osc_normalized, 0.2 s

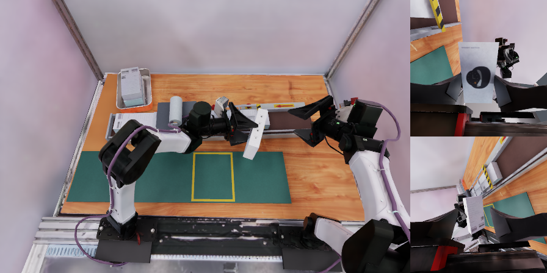R 326 -246 225, 75 47 -46, -28 -40 -87, 85. L 311 -108 179, 22 -97 -10, 6 -9 99, 79. Camera -111 20 855, 50 4 -86, 5 -100 -2

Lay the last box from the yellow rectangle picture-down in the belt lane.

[0.008, 0.072, 0.029, 0.094, -0.082, 0.004, -0.99, -0.001, 0.003, 0.006, -0.002, -0.006, 0.002, -0.56]
